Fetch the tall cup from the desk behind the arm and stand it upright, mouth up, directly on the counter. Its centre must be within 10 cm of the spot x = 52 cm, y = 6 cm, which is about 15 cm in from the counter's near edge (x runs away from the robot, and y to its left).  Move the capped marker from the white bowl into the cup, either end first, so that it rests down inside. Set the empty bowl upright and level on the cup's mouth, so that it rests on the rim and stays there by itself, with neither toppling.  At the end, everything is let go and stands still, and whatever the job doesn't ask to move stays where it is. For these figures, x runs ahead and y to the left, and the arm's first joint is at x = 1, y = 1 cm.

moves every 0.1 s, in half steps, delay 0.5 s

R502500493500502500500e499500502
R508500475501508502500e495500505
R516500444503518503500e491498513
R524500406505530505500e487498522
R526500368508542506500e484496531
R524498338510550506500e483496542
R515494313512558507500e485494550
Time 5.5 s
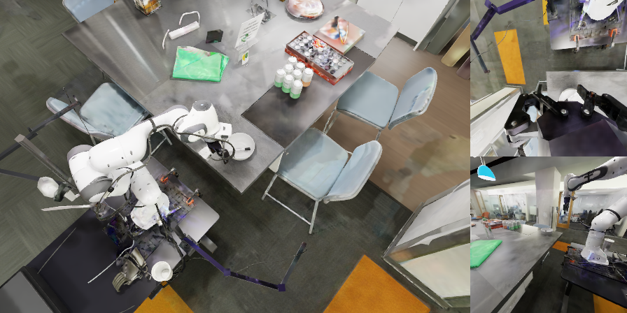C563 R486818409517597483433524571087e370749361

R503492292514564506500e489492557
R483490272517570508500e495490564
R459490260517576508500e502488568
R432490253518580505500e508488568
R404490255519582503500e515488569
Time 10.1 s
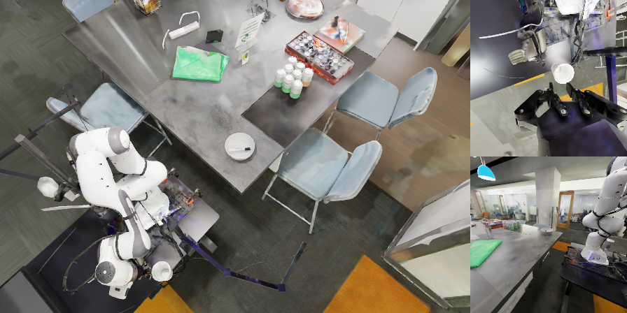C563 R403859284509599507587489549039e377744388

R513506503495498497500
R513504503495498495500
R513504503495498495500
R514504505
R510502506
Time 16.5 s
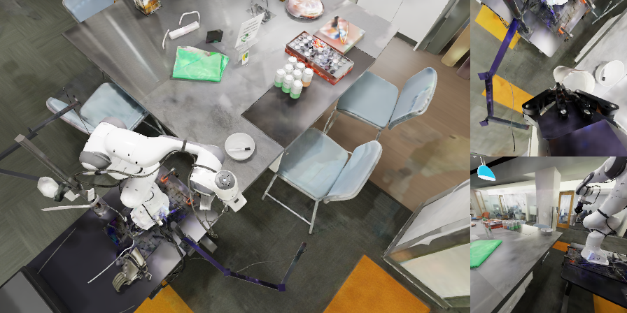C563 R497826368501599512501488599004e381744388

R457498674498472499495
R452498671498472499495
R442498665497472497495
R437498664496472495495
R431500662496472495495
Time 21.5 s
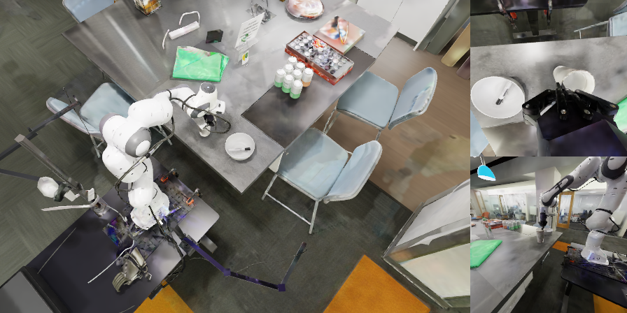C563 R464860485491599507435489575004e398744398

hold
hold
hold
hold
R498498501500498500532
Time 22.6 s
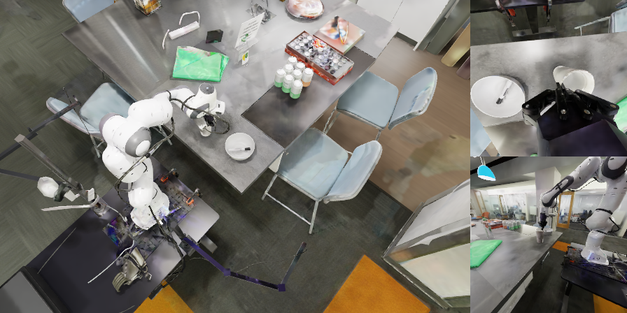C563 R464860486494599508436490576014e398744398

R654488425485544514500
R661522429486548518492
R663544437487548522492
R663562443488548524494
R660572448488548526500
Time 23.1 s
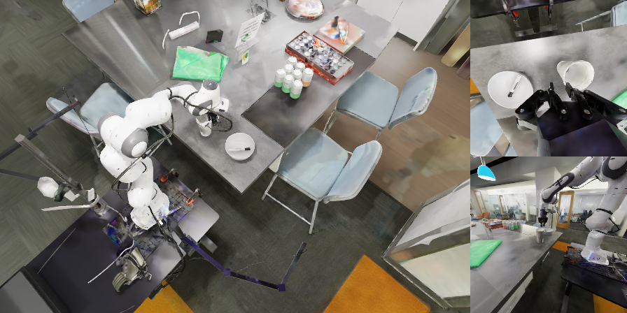C563 R476850481497600506444493582036e400744397

R636596458490542524500
R611616465492536523500
R564616483495524518500
R524606497495514514500
R502570508496506509500
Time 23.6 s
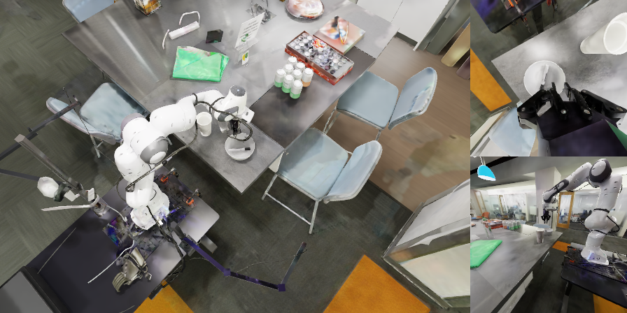C563 R507853465493600499472499596028e421749395

R495538512495500505500
R496516509
R497508505
R496510501
R495514497
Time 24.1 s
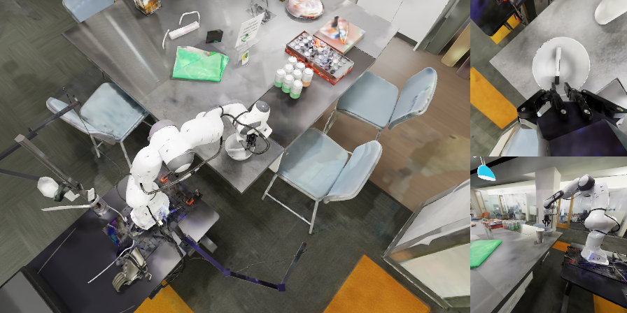C563 R521871459484599500489498599029e441758394

R493514498
R493510498
R496506499
hold
hold
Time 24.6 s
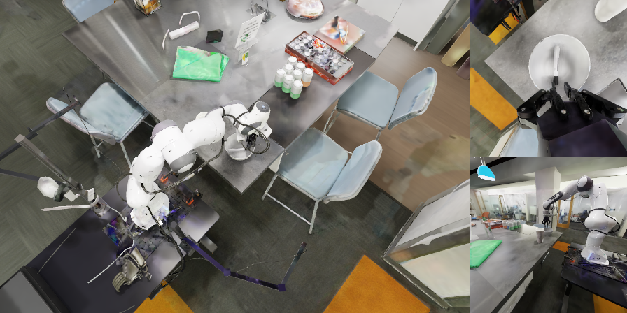C563 R521872461484599499488499599029e442760395

hold
hold
hold
hold
R496530499502502499500
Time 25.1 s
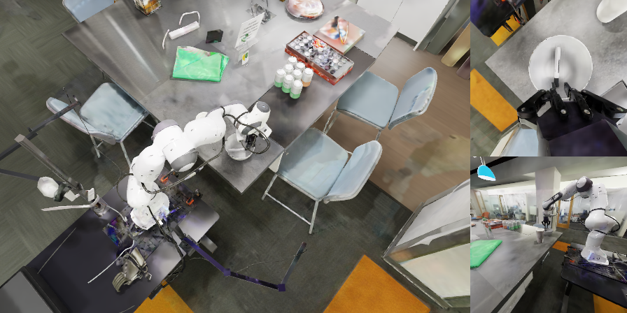C563 R520873461482598497488500599029e443761396

R490560501
R488576501
R488584501
R488574501501502498500
R490560501
R494536502
R496518501503502495500
R498508501502502493500
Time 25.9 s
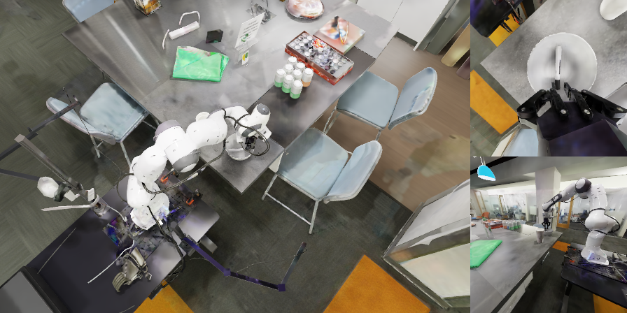C563 R519881460481598497488500599029e446763396

R498504501502502493500
R498504499
R497504497
R495502495501500496471
R496498495499500498471
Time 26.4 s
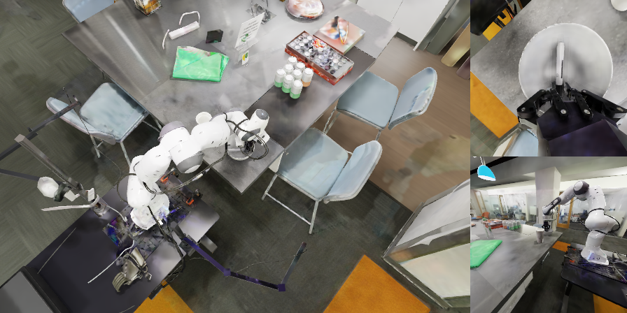C563 R518888461480598497489500599029e448765397

R496494495499500498473
R499492496499500498482
R498466499499500498483
R498438501500500500483
R493392504501502496483
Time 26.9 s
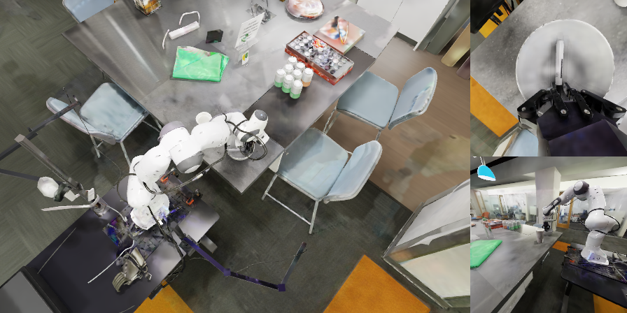C563 R518889461482598499490500599022e448765397

R481354507500504494490
R463326516503508487490
R448314521502512479490
R428316524502516468490
R415324523501520458490
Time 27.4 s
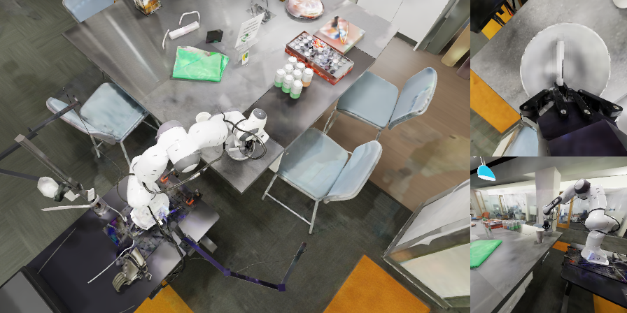C563 R519885460485599498490500599016e444762396

R397352532500524446490
R384376540498528434490
R373412543495530429490
R372436541491532424490
R376456540487532423490
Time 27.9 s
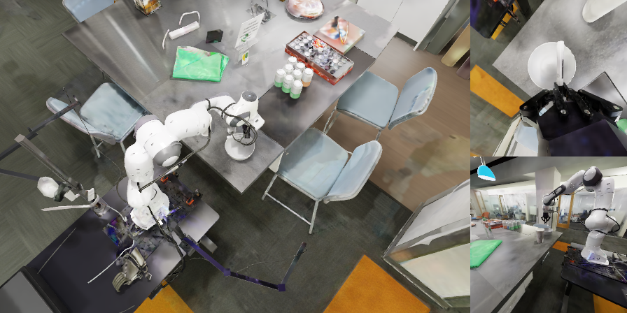C563 R515850466504600500497500600016e420750396

R383466543485532421490
R390472547483532422490
R397474547478534421490
R404476545475534426490
R410474552475532430490
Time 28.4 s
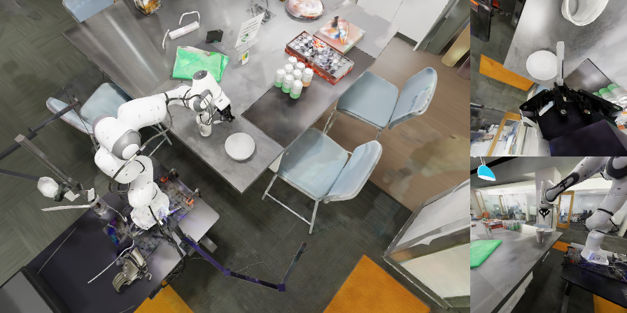C563 R495831476542590494514500599016e388744396

R431470552479526446490
R449468549483520459490
R476470540489514476490
R490476532495510489490
R495482526498506501490
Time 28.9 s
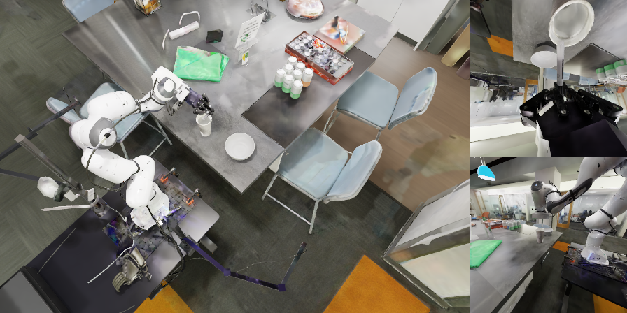C563 R469829485579554471535499594016e361753405

R494488522502504506490
R492492523502504508490
R490494524500504508490
R490496524500502508490
R491500521500500508490
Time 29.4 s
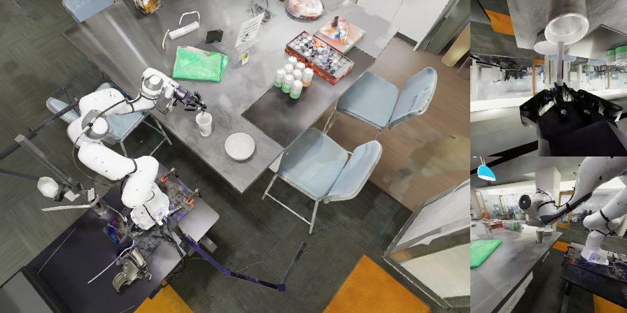C563 R464826488586533461542498591016e351762415

R494500514500498508490
R495502505500498506490
hold
hold
hold
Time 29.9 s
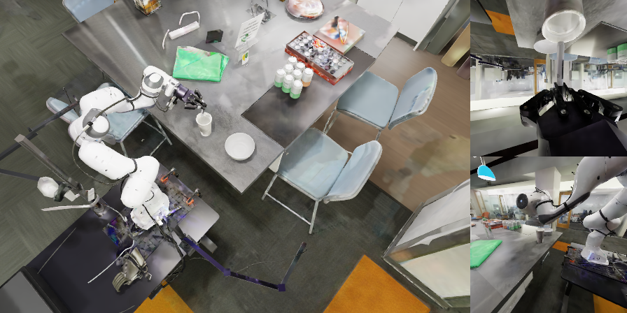C563 R463825490585534460543498590016e352763417

hold
hold
hold
R499526498
R499554498
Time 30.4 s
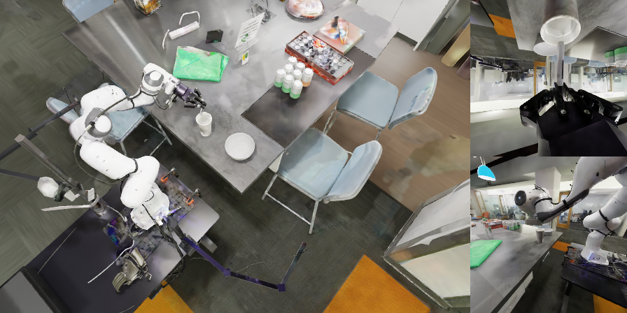C563 R463825491584537460543500590016e353762417

R501596498
R508628500
R515626500504502493490
R518614499504502491490
R517584502504500491490
R516564504504500493490
R514550506504500493490
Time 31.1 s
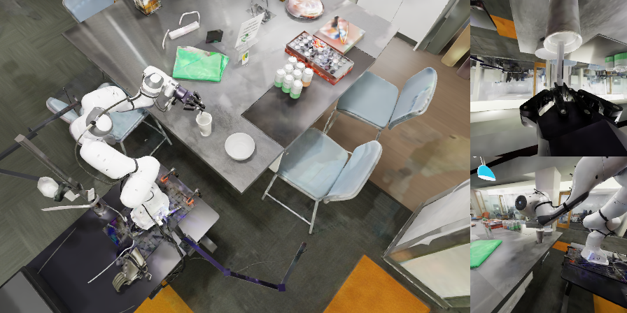C563 R461833491583538460543502590016e353763419

R514546506507500494490
R514532506507500496490
R514522506507498496490
R512512507507498496490
R512510507507500496490
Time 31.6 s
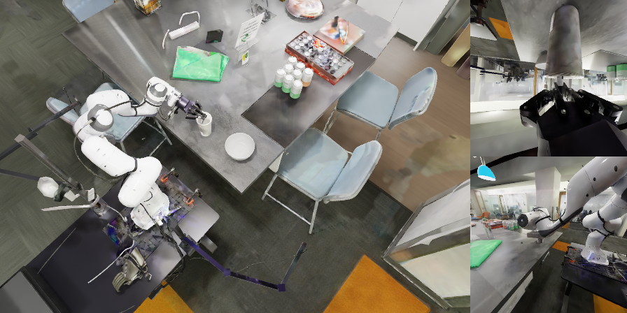C563 R461852490583537459543503590016e350770427

R512508505505500496490
R512508505505500496490
R509508504
R507506502
R504504501
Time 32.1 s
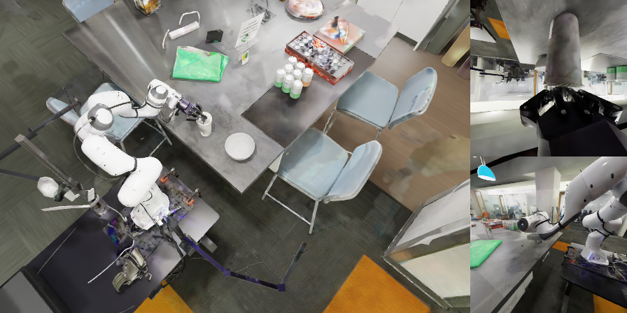C563 R461855490583537459543503590016e349773429

hold
hold
hold
hold
hold
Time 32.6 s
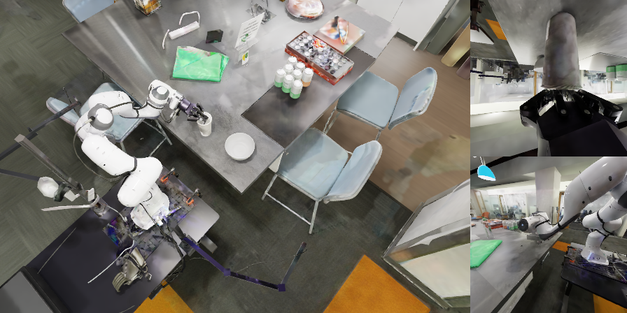C563 R463856491584536460543500590016e349774430

R498500501501500502514
R498502501501500502510
R498502501501500502510
hold
R492470502
R485440504501502504500
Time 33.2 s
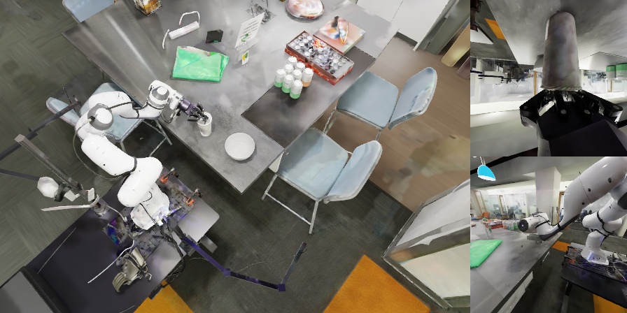C563 R463856491584536460543500590016e349775430

R490414486516514520500
R494396464527524538500
R512422439540536555511
R526456420550540567511
R535500407557542571509
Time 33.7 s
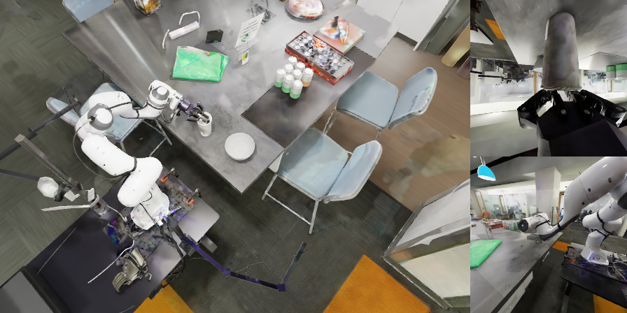C563 R463855491584536460543498590026e350772428

R536528399563542570500
R535552399567538564500
R535566401571536555500
R542580397572536544500
R549588393574538536500
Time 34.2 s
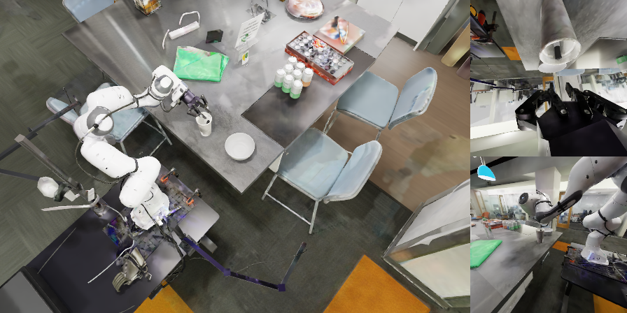C563 R469839483564564458562487577037e358760417

R552606403565532526500
R551622415557528518500
R532618450536516511500
R513606478519508507500
R498570501508500506500
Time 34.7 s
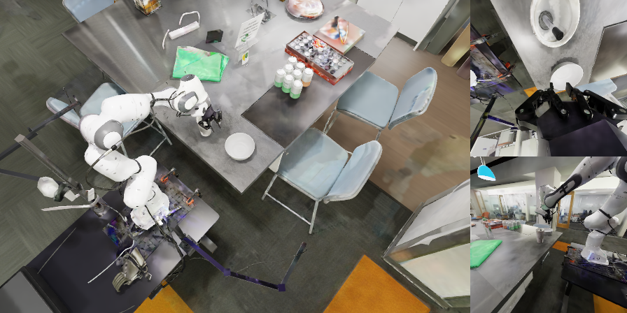C563 R481848463528595486586482548037e374747403

R494536508
R495514505
R496504501
hold
R496502501
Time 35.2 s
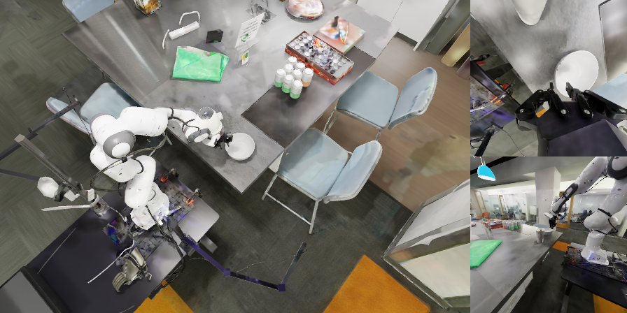C563 R489867452521598507593478531037e385744398

hold
hold
hold
hold
hold
hold
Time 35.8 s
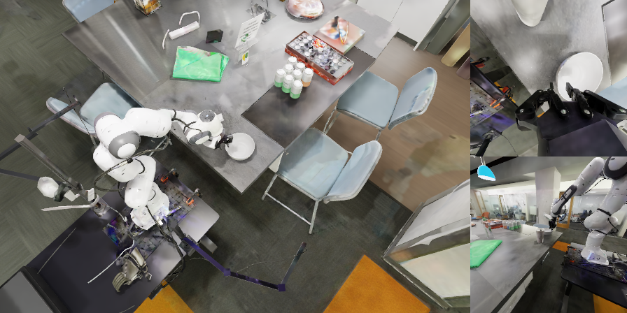C563 R488868453520598508593479531037e389744398

hold
R506528498
R511554501
R514568505
R513572509
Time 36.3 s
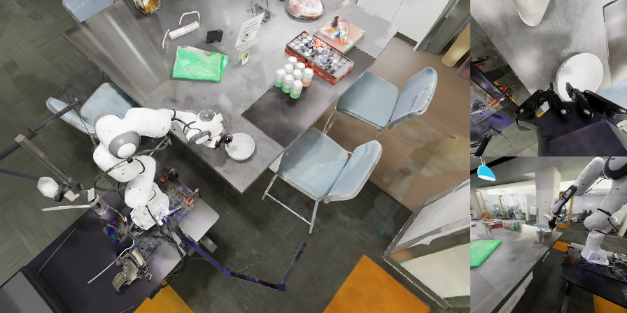C563 R488869453520598507592479533037e389744398

R514564513
R512554513507502502500
R508534514507502502500
R506520515506502500500
R506506513
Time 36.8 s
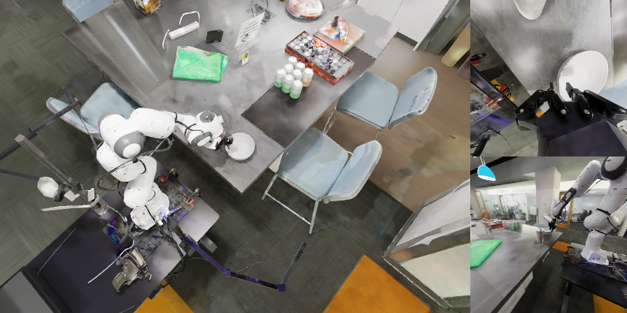C563 R489875452521598505592479533037e396744398

R506500513
R505498511
R507498509
R506500507502500501462
R503502503501500502462
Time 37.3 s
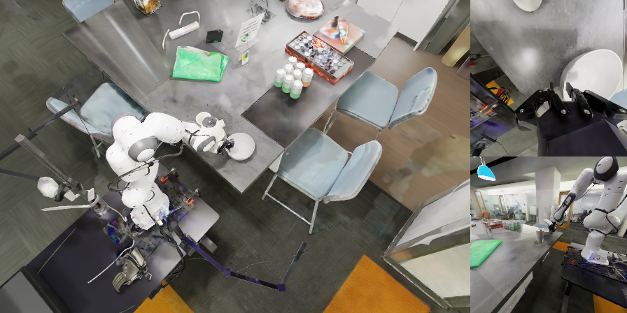C563 R490882453520598506592479533037e406745396

R503502503501500502464
R501502502501500502474
R498502501500500500483
R498500499500500500492
R498470499498498501495
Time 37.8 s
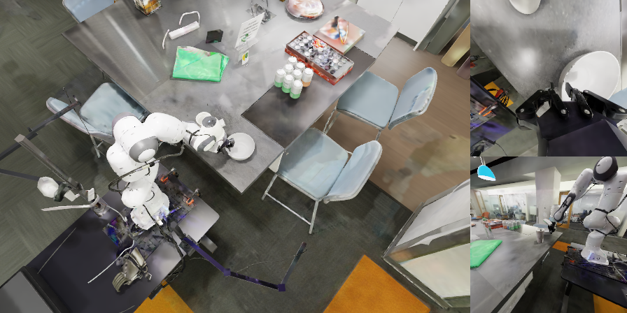C563 R491882454521598507592478532026e407745396

R496438499500498500495
R490386503498486501495
R489338505496472495495
R482296511497456490495
R473274516499444488495
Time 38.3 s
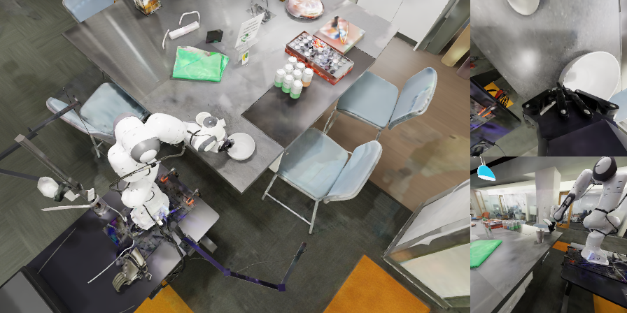C563 R491882454520598508592479532004e405745396

R453286525502430491495
R434308533504420493495
R417356544505414496495
R406396551508410498495
R396438560508408500495
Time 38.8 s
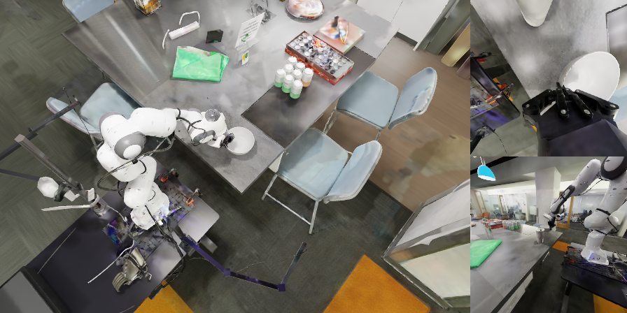C563 R490862455515598509587482546004e390744396

R391462563509408502495
R393480563509412502495
R396488558509416502495
R417498544509432502495
R434504531509448502495
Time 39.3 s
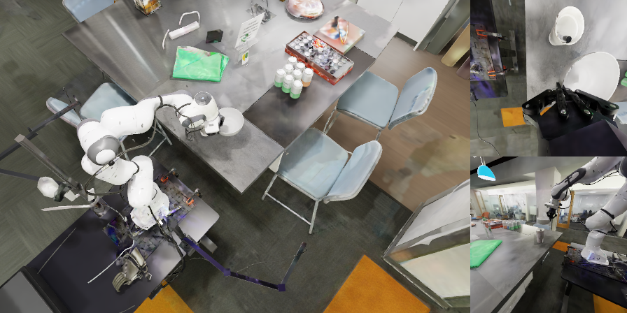C563 R477838462511598515552482583004e372746391

R459500517509468502495
R476492511509482502495
R488486509511490501495
R492482510511492501495
R492480510511494501495
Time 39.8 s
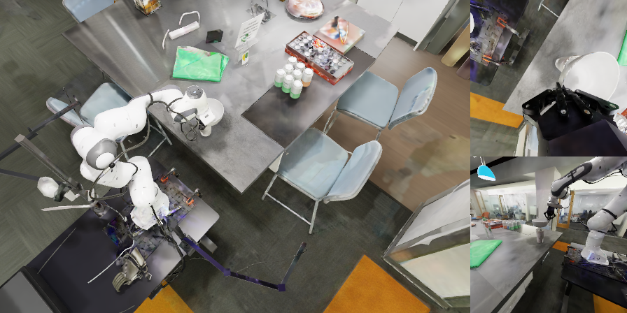C563 R461840472502598517509483598004e370746386

R492480510511494501495
R492482508508496500495
R495486505506498498495
R496490501
R498494499
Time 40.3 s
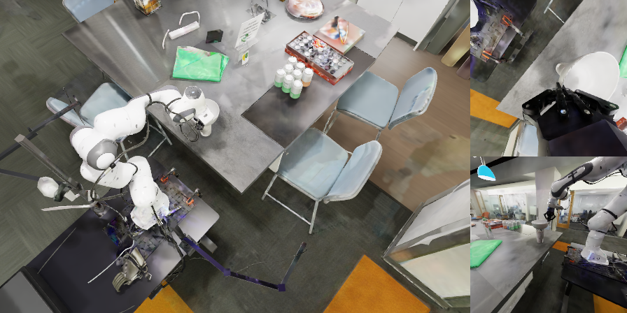C563 R459841472501598517503483598004e370746385

hold
R499502496
R499504496
R499504498
hold
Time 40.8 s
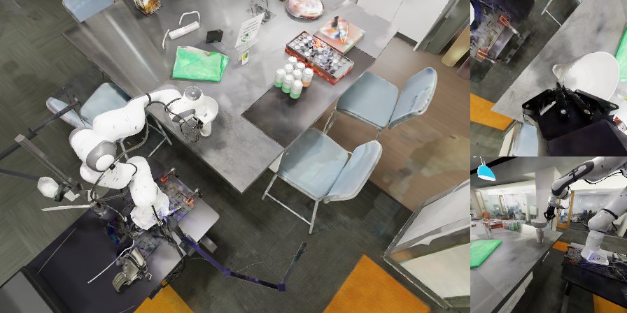C563 R458838474500598521501479598004e369746384

hold
hold
hold
R503516503
R503534503
